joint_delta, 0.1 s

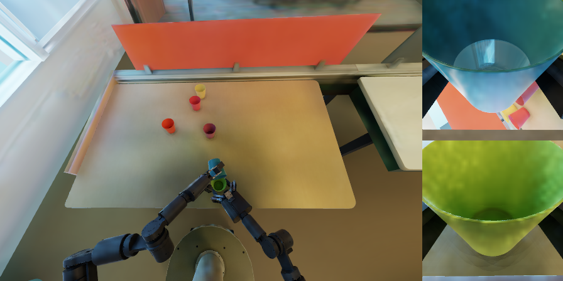R joints -99 88 69 -94 28 29 -34, 521 -40 55, 69 52 -50, 61 -80 0, 68. L joints -104 -92 163 -95 27 55 64, 572 -33 184, 69 -52 -50, -15 57 -81, 67. Torso joints 185. Base. Camera 394 -38 836, 43 5 -90, 4 -100 -4

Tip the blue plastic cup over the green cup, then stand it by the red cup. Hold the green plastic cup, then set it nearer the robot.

R500500500500500500500494 L528476462496501499513494 B500500500
